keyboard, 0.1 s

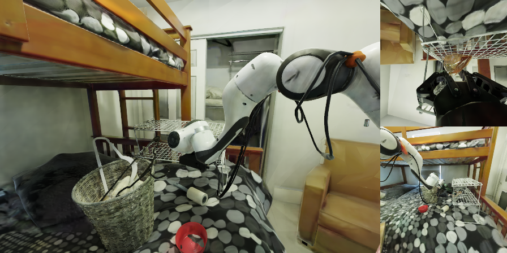R 93 315 845, 47 42 78, -85 -3 52, 38. Camera 556, 0 20 98, 100 0 0

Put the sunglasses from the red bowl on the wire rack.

> d2 f3 w6 x38
